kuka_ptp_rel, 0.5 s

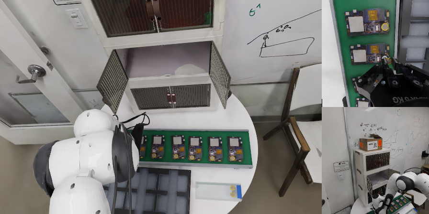R joints 11 57 6 -106 -32 157 -47, 538 174 79, 0 -13 -99, -100 -5 1, 20. Camera 166 -185 1166, 50 20 -84, 14 -98 -15

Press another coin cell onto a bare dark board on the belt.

PTP_REL {A1 -0.08, A2 -0.18, A3 -0.03, A4 -0.37, A5 -0.94, A6 0.43, A7 1.07}
GRIP(0.4)
